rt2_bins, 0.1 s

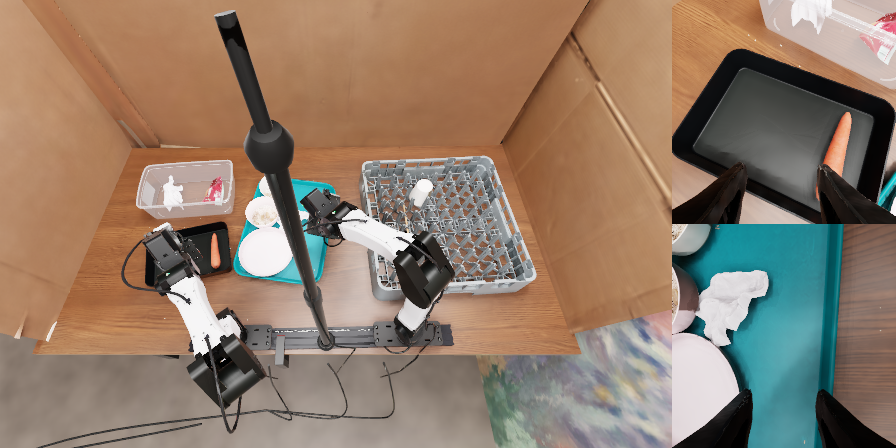R 314 5 137, 42 21 -88, -11 -96 -27, 33. L 218 407 175, 57 41 -71, 58 -81 0, 42. Camera -158 -20 1018, 48 -3 -88, -3 -100 1

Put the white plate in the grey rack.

0 121 145 125 131 126 134 180 128 128 128 128 128 128 141
